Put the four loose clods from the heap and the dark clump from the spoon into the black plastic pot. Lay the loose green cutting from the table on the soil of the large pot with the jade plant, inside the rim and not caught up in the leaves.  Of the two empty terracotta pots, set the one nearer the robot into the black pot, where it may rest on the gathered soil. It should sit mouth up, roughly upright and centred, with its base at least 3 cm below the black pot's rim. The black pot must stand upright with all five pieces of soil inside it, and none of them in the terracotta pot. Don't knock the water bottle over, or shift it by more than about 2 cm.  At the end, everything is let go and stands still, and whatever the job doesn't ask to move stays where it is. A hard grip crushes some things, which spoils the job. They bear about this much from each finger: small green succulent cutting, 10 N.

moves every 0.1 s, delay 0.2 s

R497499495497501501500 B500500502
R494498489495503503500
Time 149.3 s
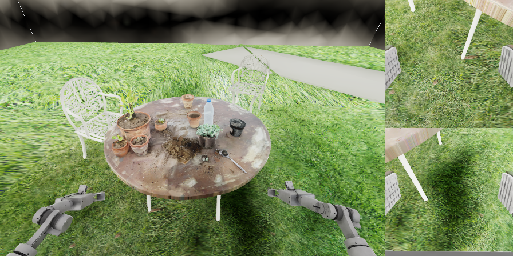C534 R600691393500566575600500499082e602637257 L379693389498568573600501502080e380637255 E500534

R492496489495503503500
R495498493497502502500e502499501
R495497494497502502500e505499502
R494497489494502502500
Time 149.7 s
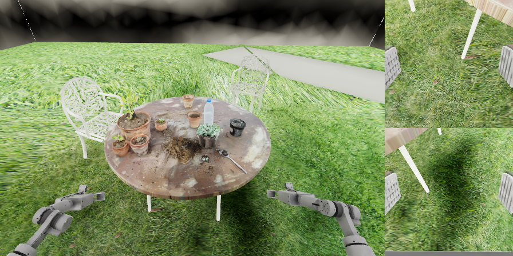C534 R598690389501572570600503496082e600638258 L379693389498568573600501502080e380637255 E500534

R492495488494503503500
R492495489495504503500
R494496492496503502500e505499504
R493496492495502502500e509498506
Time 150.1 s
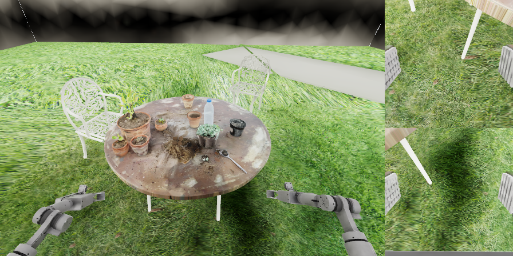C534 R596689384501577564600505492082e600638259 L379693389498568573600501502080e380637255 E500534

R494494490495502501500
R493493490495503502500
R492494489494504503500
R493493491495503502500e506498508
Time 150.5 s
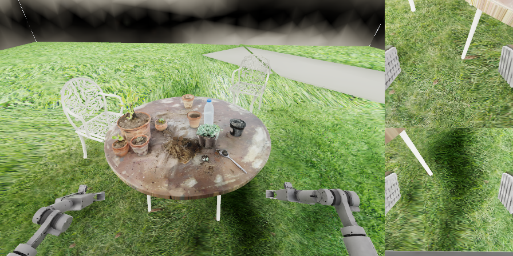C534 R594688380502582557599507487082e600637262 L379693389498568573600501502080e380637255 E500534

R493492491496503502500e510498508
R494491491496503501500
R493491491496503502500
R493490491495502502500
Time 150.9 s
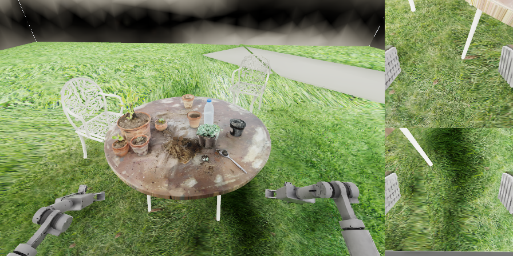C534 R592685375503586550598508481082e601637266 L379693389498568573600501502080e380637255 E500534

R493490491495503502500e506497512
R494492494497503502500e508497510
R496491494497501501500
R495490493496502501500
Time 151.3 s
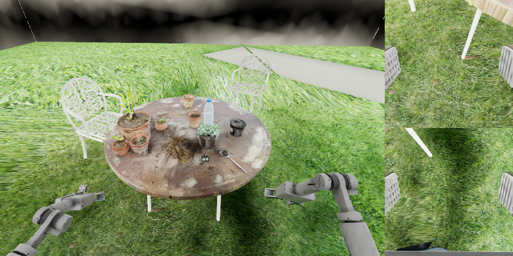C534 R589681371503590544596509475082e600636270 L379693389498568573600501502080e380637255 E500534

R494488494497502501500
R494488494497502501500
R494488494497502501500e505496513
R494488494497502501500e507496513
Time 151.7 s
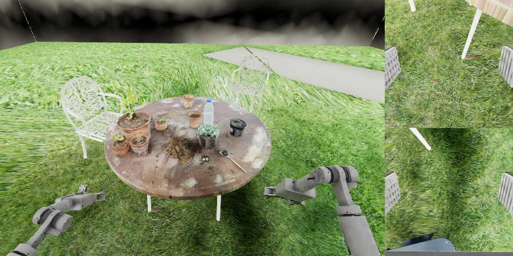C534 R587677368503592538596508472082e600635274 L379693389498568573600501502080e380637255 E500534

R497491495497501501500
R496490496498502501500
R495488495497502501500
R494487495497502501500
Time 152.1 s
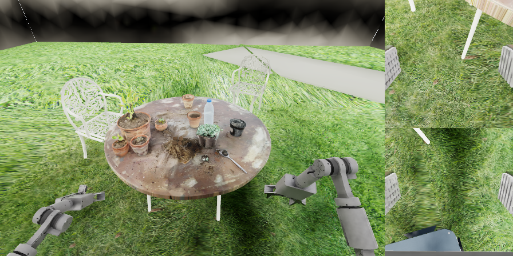C534 R585673365503594533595508469082e601634279 L379693389498568573600501502080e380637255 E500534

R495487495498502501500
R495488495498502501500e504495512
R495488495497502501500e505494514
R497489496
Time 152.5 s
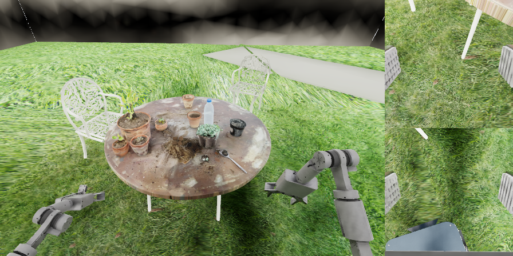C534 R584667362503596528593507464082e600632285 L379693389498568573600501502080e380637255 E500534

R496489496498501500500
R495489494497502501500
R494487496497502501500
R496487495497501500500
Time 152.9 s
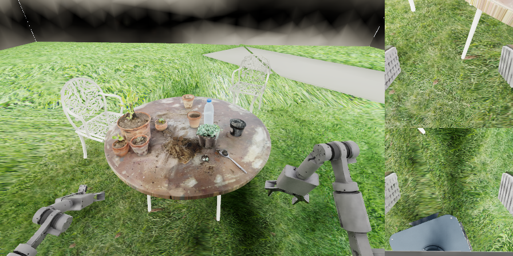C534 R583663360504597524592506462082e601630289 L379693389498568573600501502080e380637255 E500534

R495488495498501501500e512491515
R496488495498502501500e511491514
R498492497
R498497500
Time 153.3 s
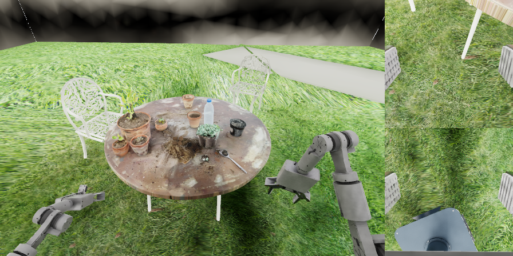C534 R581658358504598520591505458082e604627295 L379693389498568573600501502080e380637255 E500534

hold
Re495502499
Re494502499
Re495502499
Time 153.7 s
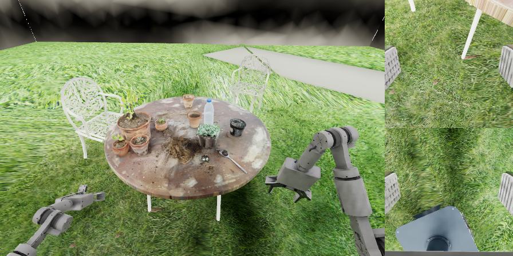C534 R581656358504598519591505458082e605625298 L379693389498568573600501502080e380637255 E500534

B505500503
B510501505
B514502507
B517502508
B518503508
B518503508
B518503508
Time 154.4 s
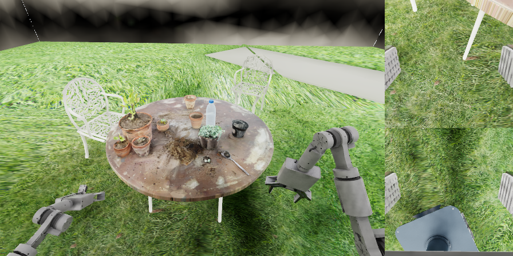C534 R590652358504598519590505458082e615621298 L388689390498568573600501502080e389633256 E500534

B518503508
B518503508
B518503508
B518504509
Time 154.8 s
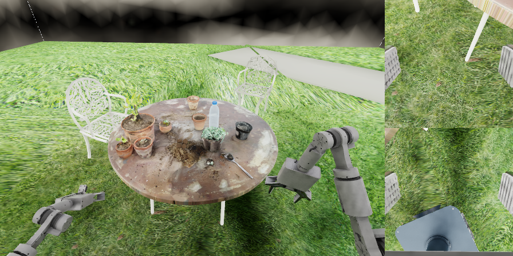C535 R588656360504598519591505459082e613625300 L386693390497568573600501503080e388636256 E500534

B518504509
B518504509
B518503508
B518503508
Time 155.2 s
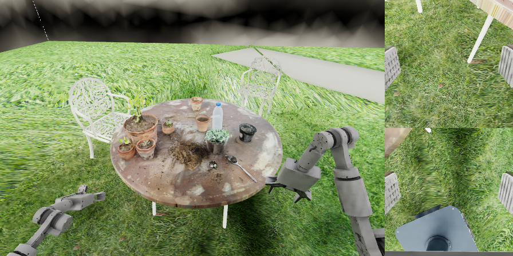C534 R584654362503598520592505460082e610623303 L382691389496568573600501505080e386635255 E500534

B518503508
B518503508
B518503508
B518503508
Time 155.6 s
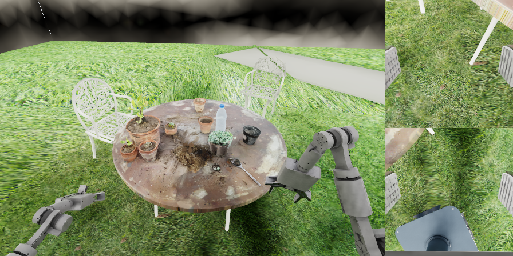C535 R587657358504598520591505459082e613626299 L384693387497568573600501504080e387637253 E500534

B518503509
B518503509
B518503509
B518503509
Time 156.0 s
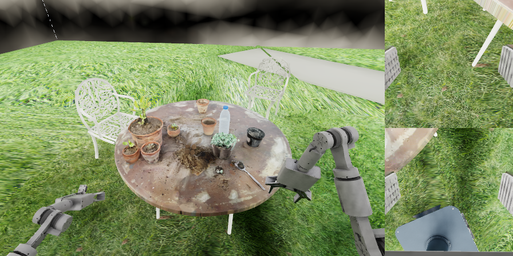C534 R588655360504598519591505459082e614624300 L386692390497568573600501503080e388636255 E500534

B518503508
B518503508
B518503508
B518503508
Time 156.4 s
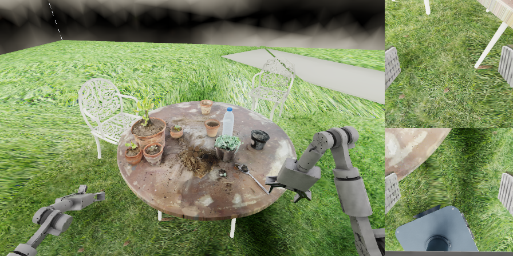C534 R586656361504598520591505459082e612625301 L384693389497568573600501504080e387637255 E500534

B518504508
B518504509
B519504509
B519503509
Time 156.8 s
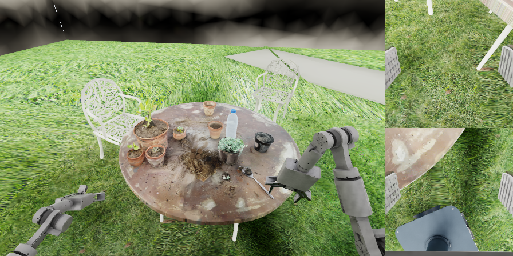C534 R586653361503598520591505460082e613622301 L384690389496568573600501504080e388634254 E500534

B519503508
B518503508
B518503508
B518503509
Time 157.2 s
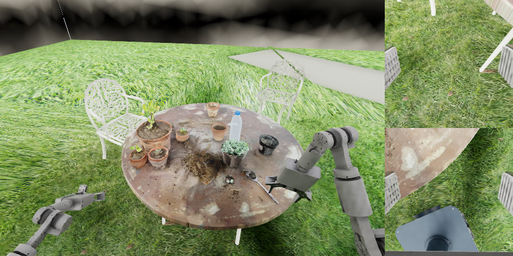C534 R587651362504598520591505459082e613620302 L385688391497568573600501503080e387632257 E500534

B518503509
B518503508
B518503508
B518503508
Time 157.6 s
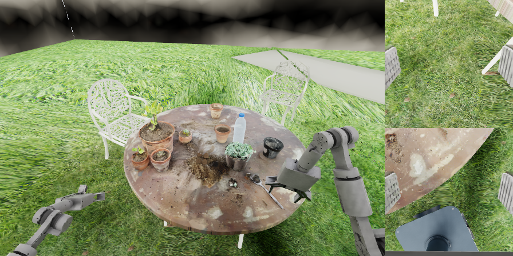C534 R586653360504598519591505459082e611622300 L383690390497568573600501503080e385634255 E500534

B518503508
B518503509
B518503509
B518503509
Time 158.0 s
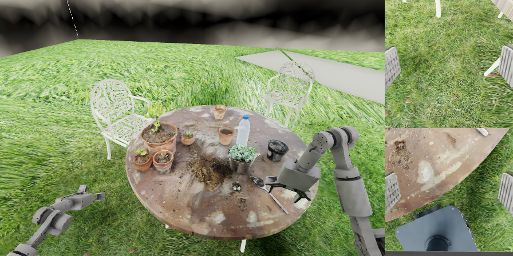C534 R588653361504598520591505459082e614622301 L386690390497568573600501504080e388634255 E500534

B518503508
B518503508
B518503508
B518503508
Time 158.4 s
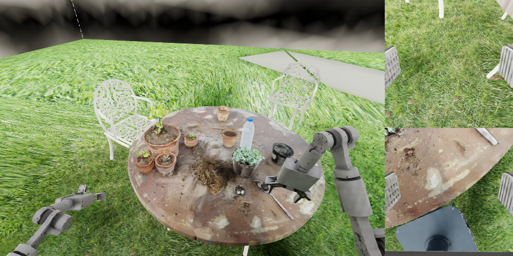C534 R587659358504598520591505459082e613628298 L385695386497568573600501504080e388639252 E500534

B518503508
B518503508
B518503509
B518504509
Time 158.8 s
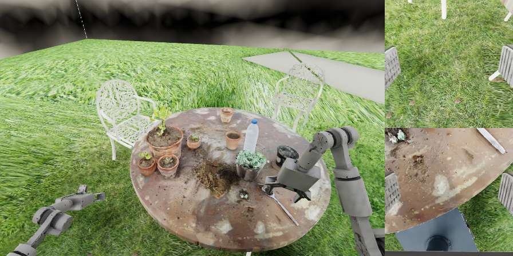C534 R587652361504598519591505459082e612621301 L385689391497568573600501503080e387633256 E500534

B519504509
B519503508
B519503508
B518503508
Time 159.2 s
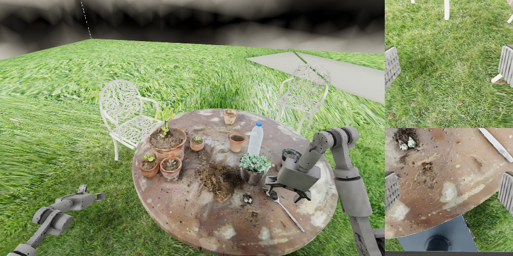C535 R587661359504598520591505459082e613630299 L385697387497568573600501504080e388641253 E500534

B518503508
B518503509
B518503509
B518503509
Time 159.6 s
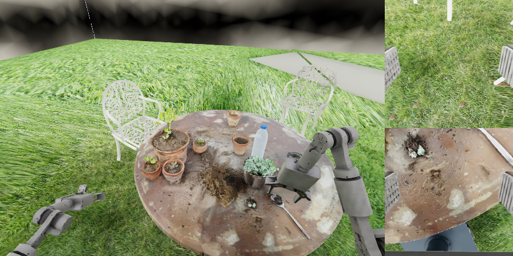C534 R586654358504598520591505459082e612623298 L384691386497568573600501504080e387635252 E500534

B518503508
B518503508
B518503508
B518503508
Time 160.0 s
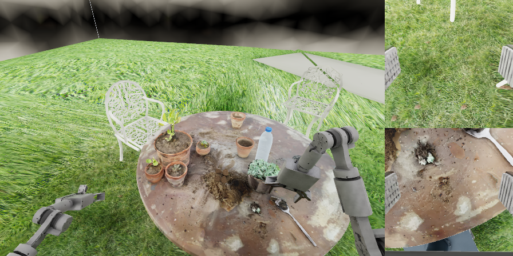C534 R587653359504598519591505459082e612623299 L385690389497568573600501503080e387634254 E500534

B518503509
B518503509
B518503509
B518503508
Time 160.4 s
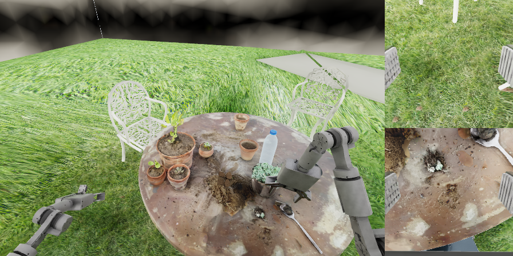C535 R588657358504598520591505459082e614626298 L386694387497568573600501504080e388638252 E500534

B519503508
B519503508
B519503508
B518503508
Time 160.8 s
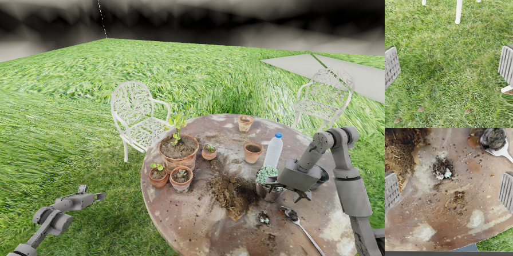C535 R586654360504598520591505459082e611624300 L383691389497568573600501504080e386635255 E500534

B518503508
B518503509
B518503509
B518503509
